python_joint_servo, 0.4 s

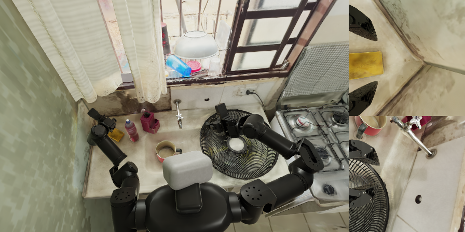R joints -75 -70 68 -120 -111 45 -35, 519 -195 192, 64 28 -71, 41 -91 0, 41. L joints -49 5 38 -79 46 79 68, 592 468 73, 39 31 -86, 76 -64 12, 92. Camera -116 37 1213, 56 -2 -83, -7 -100 -2
right.servo_j([-1.310, -1.230, 1.184, -2.102, -1.934, 0.788, -0.612])
right.gripper.move(0.041)
left.servo_j([-0.847, 0.093, 0.665, -1.374, 0.801, 1.380, 1.180])
left.gripper.move(0.092)

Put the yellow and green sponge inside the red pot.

right.gripper.move(0.042)
left.servo_j([-0.926, 0.086, 0.684, -1.256, 0.892, 1.399, 1.378])
